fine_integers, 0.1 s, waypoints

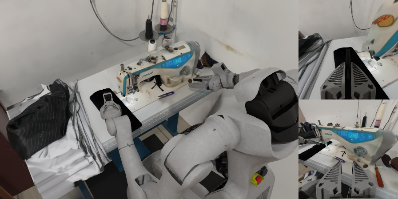R 453 -264 120, 81 30 -50, 35 -94 -1, 46. L 645 164 41, 77 -26 -58, -32 -95 1, 21. Camera -185 477 1000, 56 -39 -73, -58 -81 -1
45342,-26430,12020,-25339,-4509,-14605,4583,64533,16356,4115,26256,-4289,13585,2086

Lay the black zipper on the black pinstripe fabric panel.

45321,-26441,12034,-25365,-4518,-14571,4586,64768,16329,3536,26211,-4544,13663,0
